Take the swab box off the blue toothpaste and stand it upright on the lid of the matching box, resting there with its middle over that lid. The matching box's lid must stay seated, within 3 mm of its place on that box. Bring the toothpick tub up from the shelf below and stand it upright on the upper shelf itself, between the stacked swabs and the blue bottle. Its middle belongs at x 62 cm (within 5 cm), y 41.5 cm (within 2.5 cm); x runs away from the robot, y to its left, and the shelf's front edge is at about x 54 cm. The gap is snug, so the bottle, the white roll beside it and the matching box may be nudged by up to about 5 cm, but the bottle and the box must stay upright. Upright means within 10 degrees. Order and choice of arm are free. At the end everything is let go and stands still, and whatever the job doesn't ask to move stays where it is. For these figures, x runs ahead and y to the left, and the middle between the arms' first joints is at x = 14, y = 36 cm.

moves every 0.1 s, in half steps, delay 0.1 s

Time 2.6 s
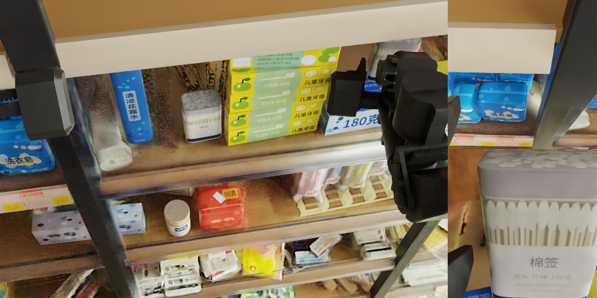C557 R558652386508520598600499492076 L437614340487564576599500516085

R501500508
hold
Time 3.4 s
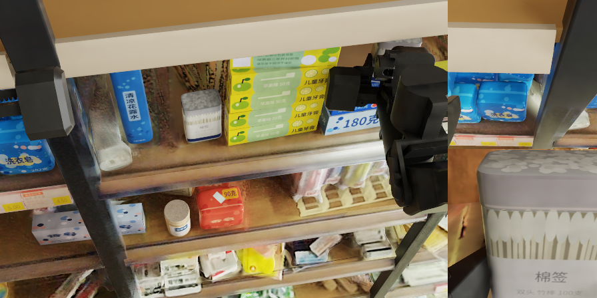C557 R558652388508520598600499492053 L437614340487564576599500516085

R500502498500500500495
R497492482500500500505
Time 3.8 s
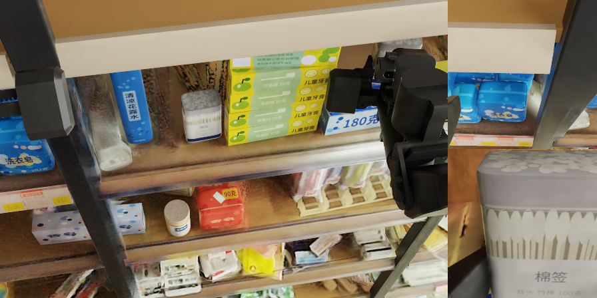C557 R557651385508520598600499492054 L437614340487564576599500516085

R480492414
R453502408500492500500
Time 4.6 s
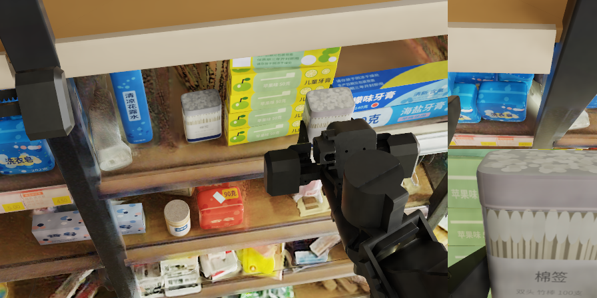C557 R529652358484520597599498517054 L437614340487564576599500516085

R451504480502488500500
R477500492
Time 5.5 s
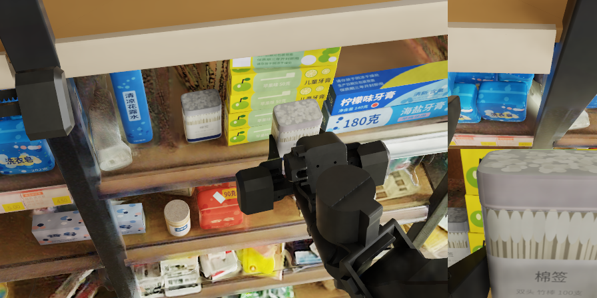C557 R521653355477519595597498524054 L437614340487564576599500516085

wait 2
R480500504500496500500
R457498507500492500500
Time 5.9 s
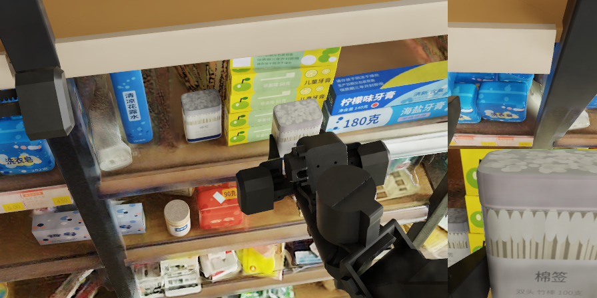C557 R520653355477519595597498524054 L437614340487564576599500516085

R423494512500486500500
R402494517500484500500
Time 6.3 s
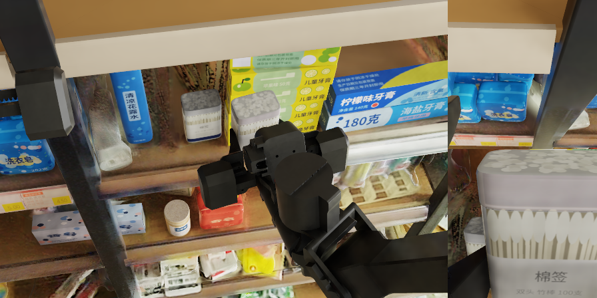C557 R505652358468519593595498533054 L437614340487564576599500516085

R418500544500490500500
R440502552500500500500
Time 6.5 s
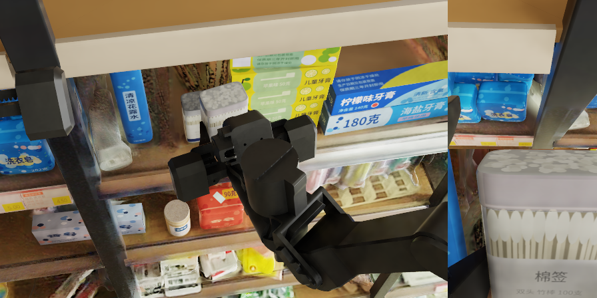C557 R495652361464520591593498538054 L437614340487564576599500516085

R461504561500506500500
R469506566500508500500
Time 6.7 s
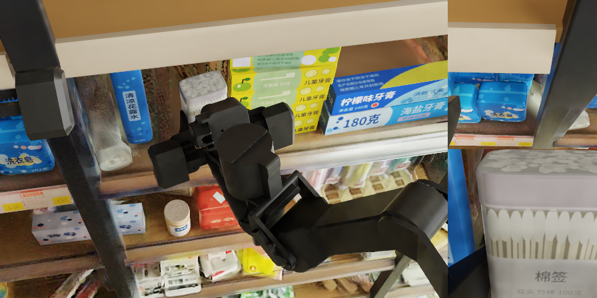C557 R490653367464520591593498537054 L437614340487564576599500516085

R480508557500506500500
R483502545500506500500
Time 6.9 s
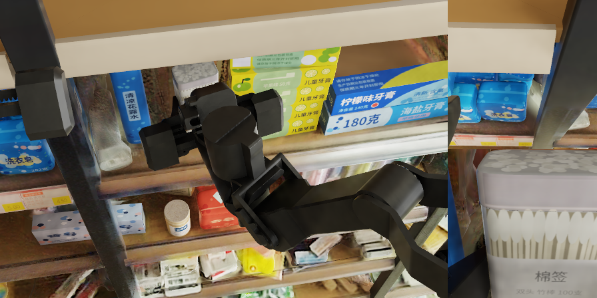C557 R487654373467520592594498535054 L437614340487564576599500516085

R490502523
R495500508
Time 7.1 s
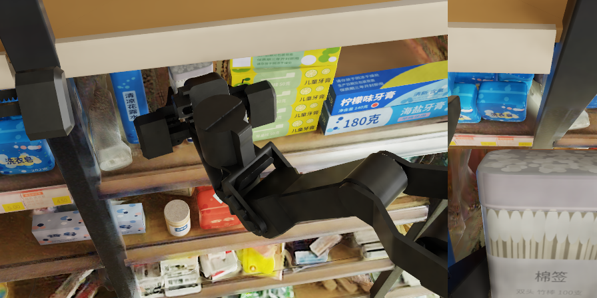C557 R486654377468520593594498533054 L437614340487564576599500516085

hold
hold
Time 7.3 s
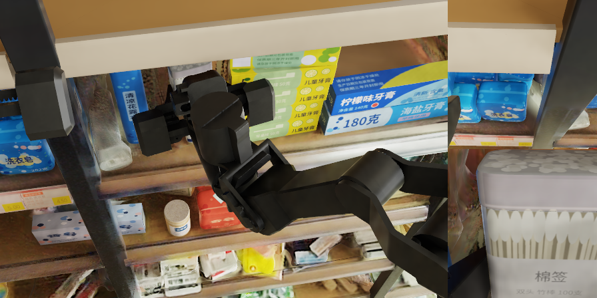C557 R486654378469521593595498533054 L437614340487564576599500516085

hold
R500504500
R500508500
R500508500
R500508500
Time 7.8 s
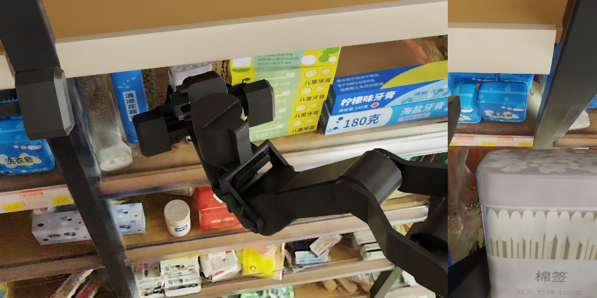C557 R486655378469520593595498533054 L437614340487564576599500516085

R502508500
R500510500
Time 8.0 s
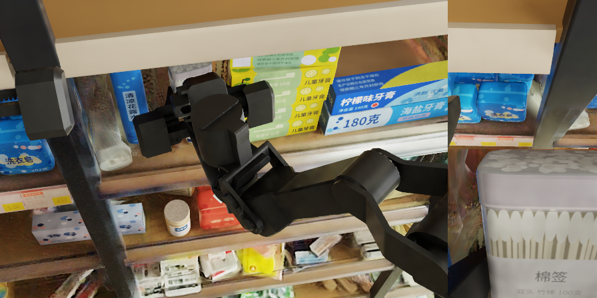C557 R486656378469520593595498533054 L437614340487564576599500516085

R500508500
R500510500
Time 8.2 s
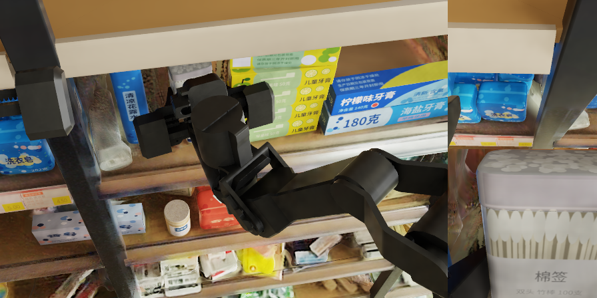C557 R486656378469520593595498533054 L437614340487564576599500516085

R500508498
R500500500
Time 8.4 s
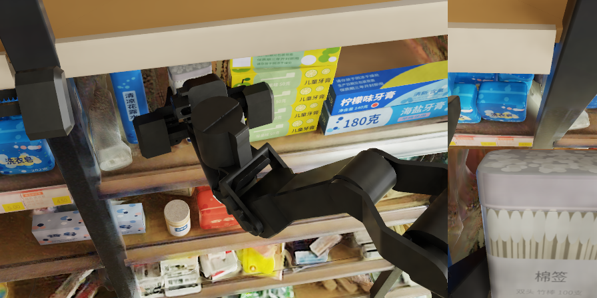C557 R486656378468519593595498533054 L437614340487564576599500516085

R500500500500500500500
hold
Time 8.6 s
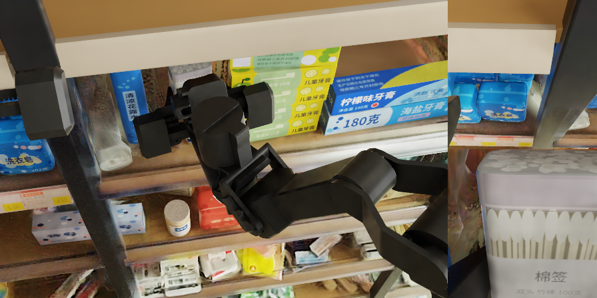C557 R486656378468519593595498533054 L437614340487564576599500516085

hold
hold
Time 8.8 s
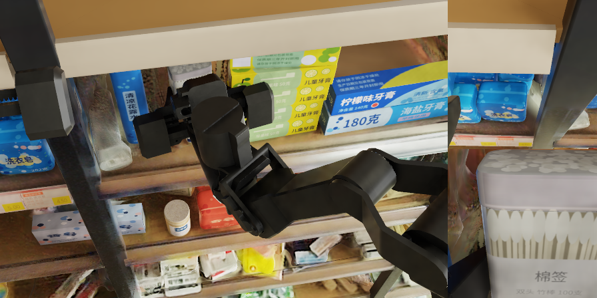C557 R486656378468519593595498533054 L437614340487564576599500516085

R500502500500500500514
R502502500500500500512
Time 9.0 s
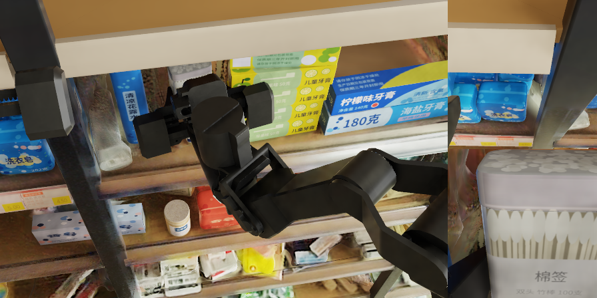C557 R486656378468519593595498532056 L437614340487564576599500516085

R500504498498500500507
hold
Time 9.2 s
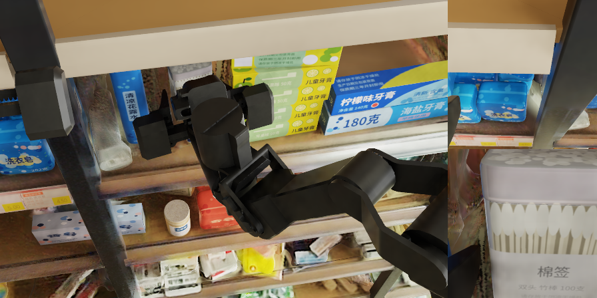C557 R485656377468520593594498533066 L437614340487564576599500516085

hold
hold
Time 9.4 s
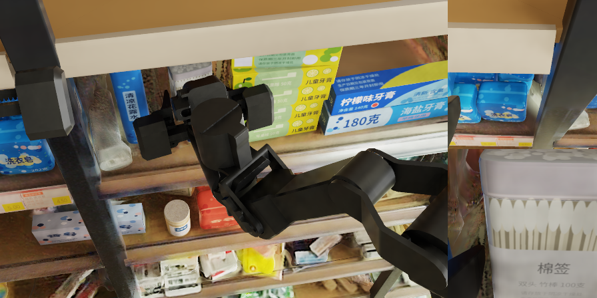C557 R485657377468520593594498533063 L437614340487564576599500516085

hold
R508498479500498500500
R517496455
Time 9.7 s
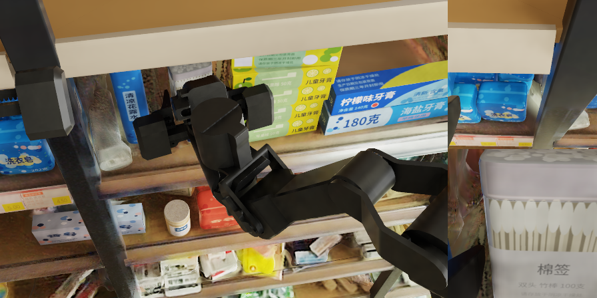C557 R486656377468520593594499533063 L437614340487564576599500516085

R523496434500494500500
R526492426500492500500
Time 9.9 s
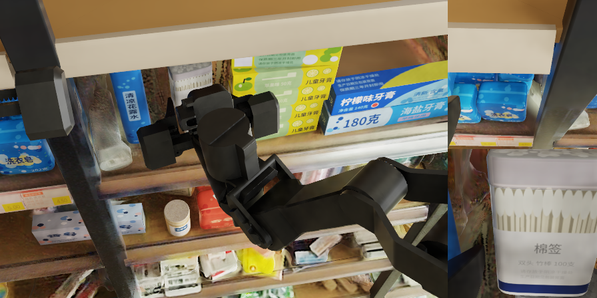C557 R488656372467520592594498534063 L437614340487564576599500516085

R523492434500490500500
R520490445500492500500
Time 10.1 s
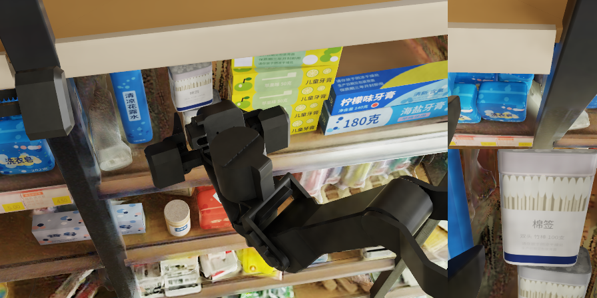C557 R490654364465519591593499536063 L437614340487564576599500516085

R508494471
R503498490
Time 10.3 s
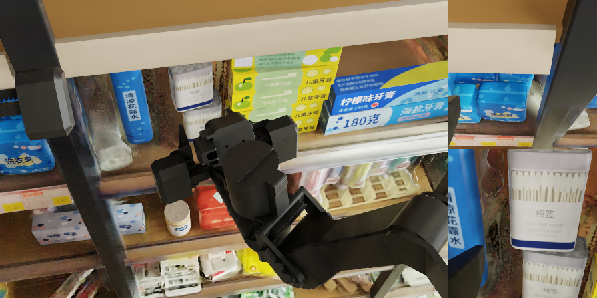C557 R491653360462519590592499539063 L437614340487564576599500516085

hold
hold
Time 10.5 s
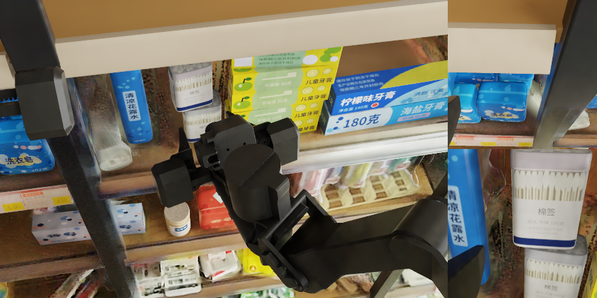C557 R492653359461519590592499539063 L437614340487564576599500516085

hold
R498522494494500496500
R495540490488498493500
R492576479479498490500
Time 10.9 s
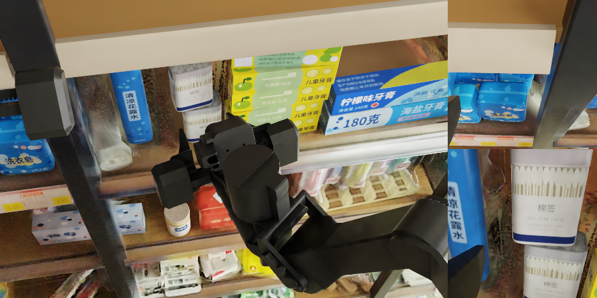C557 R491655359462522590592498539063 L437614340487564576599500516085

R490600473473498488500
R488620469467500483500
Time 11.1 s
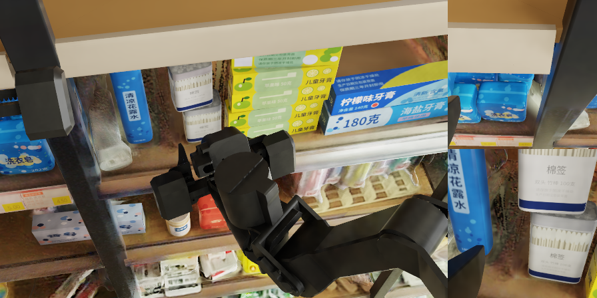C557 R491663356462530588592498540063 L437614340487564576599500516085

R488626469463498483500
R486630475465498483500
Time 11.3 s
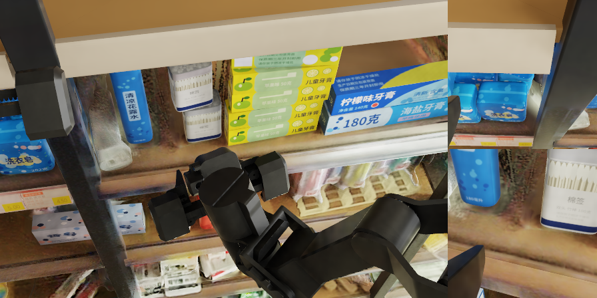C557 R490675353464542583591497541063 L437614340487564576599500516085

R485632483469498486500
R481630493483500493500
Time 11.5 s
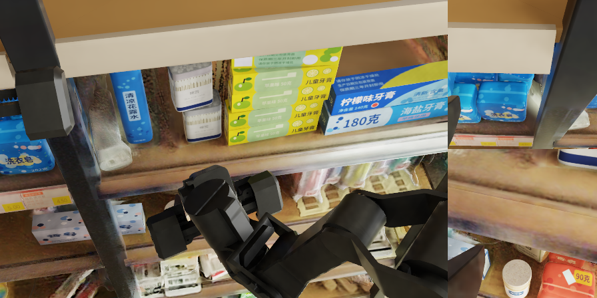C557 R488688351466553577591498541063 L437614340487564576599500516085

R480628498494500498500
R479626506
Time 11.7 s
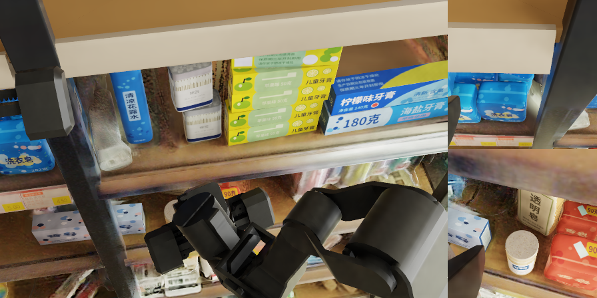C557 R487701350467558574591498542063 L437614340487564576599500516085

R479624512
R481612515
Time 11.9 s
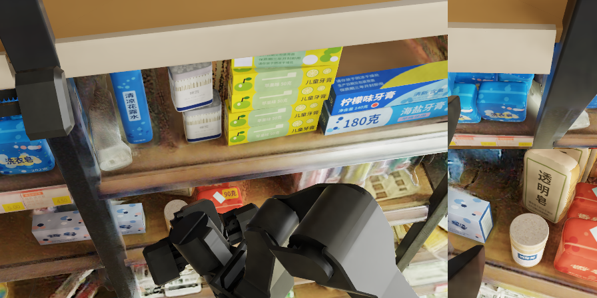C557 R484714350467558574591498542063 L437614340487564576599500516085

R483600513
R489574509
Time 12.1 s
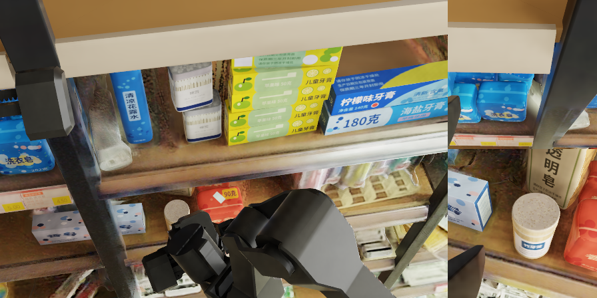C557 R483725352467558574591498542063 L437614340487564576599500516085

R491552507
R496524504
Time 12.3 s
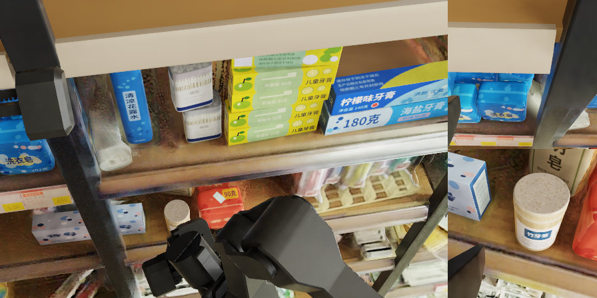C557 R482731352467558574591498542063 L437614340487564576599500516085

R498508500
hold
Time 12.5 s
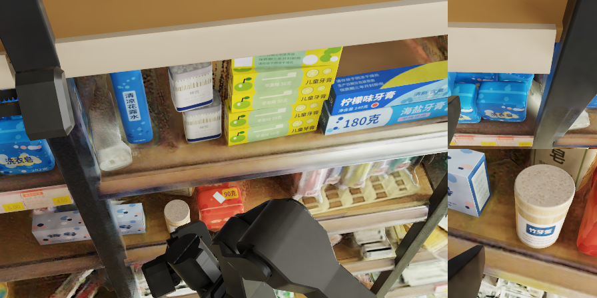C557 R482733353467558574591498542063 L437614340487564576599500516085

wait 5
R497512514500504500500
R490524527500506500500
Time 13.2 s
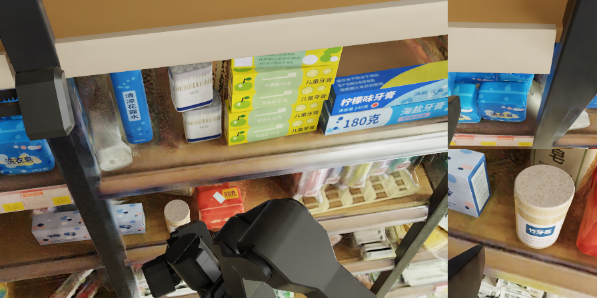C557 R481734353467558575591498542063 L437614340487564576599500516085

R483532543500510500495
R482536553500510500495
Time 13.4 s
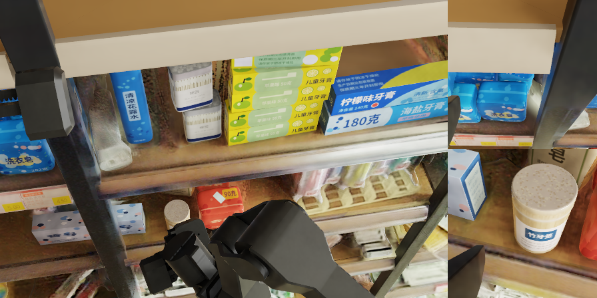C557 R480737356469558575592498539063 L437614340487564576599500516085

R480532553500506500500
R480528553
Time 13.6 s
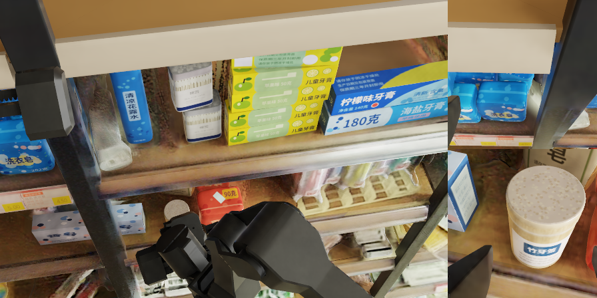C557 R478741361472558576593498536057 L437614340487564576599500516085

R483524541
R487518535500502500500
